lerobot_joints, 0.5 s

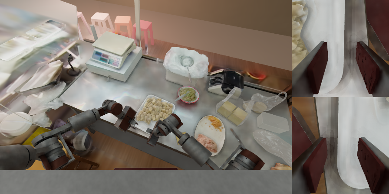R joints 121 -95 -134 -57 13 66 -23, 419 -45 35, 29 13 -95, 87 -45 20, 33. L joints -114 -94 143 -53 -42 55 86, 482 77 39, -2 -46 -89, -87 45 -21, 31. Torso joints 252. Base. Camera 62 1 960, 59 0 -81, 0 -100 0
{"right_j1.pos": 121.2, "right_j2.pos": -95.4, "right_j3.pos": -134.2, "right_j4.pos": -56.8, "right_j5.pos": 12.8, "right_j6.pos": 66.0, "right_j7.pos": -23.3, "right_grip.pos": 39, "left_j1.pos": -113.6, "left_j2.pos": -93.8, "left_j3.pos": 142.8, "left_j4.pos": -53.0, "left_j5.pos": -41.9, "left_j6.pos": 54.5, "left_j7.pos": 86.2, "left_grip.pos": 37, "t1.pos": 252.0, "forward.pos": 0.0, "left.pos": 0.0, "turn_left.pos": 0.0}

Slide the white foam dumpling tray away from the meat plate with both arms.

{"right_j1.pos": 121.6, "right_j2.pos": -95.0, "right_j3.pos": -135.6, "right_j4.pos": -57.3, "right_j5.pos": 13.2, "right_j6.pos": 66.0, "right_j7.pos": -20.8, "right_grip.pos": 39, "left_j1.pos": -115.5, "left_j2.pos": -95.3, "left_j3.pos": 142.1, "left_j4.pos": -48.3, "left_j5.pos": -44.2, "left_j6.pos": 54.3, "left_j7.pos": 90.3, "left_grip.pos": 38, "t1.pos": 252.0, "forward.pos": 0.0, "left.pos": -0.1, "turn_left.pos": 0.0}
